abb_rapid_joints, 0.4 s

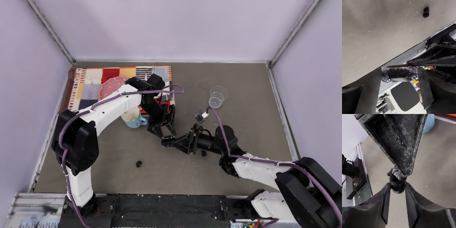R joints 32 85 20 50 -36 31, 229 -24 124, 34 92 -19, 67 -38 -64, 25. L joints -33 118 96 -63 35 -29, 265 9 120, -26 -51 -82, -1 -85 53, 60. Camera 12 -10 801, 45 1 -89, 1 -100 0
T_ROB_R: MoveAbsJ [32.0,84.5,20.4,50.4,-36.1,31.0], vmax, fine, tool0;
T_ROB_R: g_MoveTo 25.0;
T_ROB_L: MoveAbsJ [-32.7,118.3,96.0,-62.9,34.7,-29.0], vmax, fine, tool0;
T_ROB_L: g_MoveTo 59.9;

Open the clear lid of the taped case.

T_ROB_R: MoveAbsJ [27.9,91.9,19.3,63.7,-50.0,13.0], vmax, fine, tool0;
T_ROB_R: g_MoveTo 9.4;
T_ROB_L: MoveAbsJ [-33.2,118.2,95.9,-62.7,35.6,-28.7], vmax, fine, tool0;
T_ROB_L: g_MoveTo 40.1;
